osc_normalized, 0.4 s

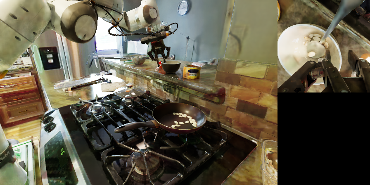R 794 137 222, 20 -15 -97, -54 81 -23, 37. Camera 176 -518 395, 52 77 -37, 82 -57 -2

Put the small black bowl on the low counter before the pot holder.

[0.000, 0.000, 0.000, -0.001, -0.004, 0.001, 0.16]
